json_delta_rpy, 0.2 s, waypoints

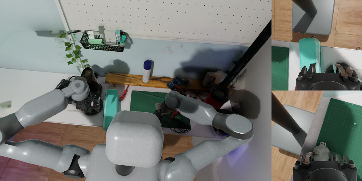R 361 -161 21, -10 24 -97, 94 34 -1, 49. L 311 231 220, 9 -5 -99, -11 99 -6, 47. Camera -114 -40 1119, 56 3 -83, 9 -100 2

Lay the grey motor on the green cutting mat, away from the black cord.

{"right": {"position": {"x": 17.5, "y": 1.8, "z": 34.1}, "rotation": {"roll": 0.3, "pitch": -0.7, "yaw": -0.1}, "grip": 0.07}, "left": {"position": {"x": -0.1, "y": 0.2, "z": 0.0}, "rotation": {"roll": 0.1, "pitch": 0.0, "yaw": 0.0}, "grip": 0.52}}
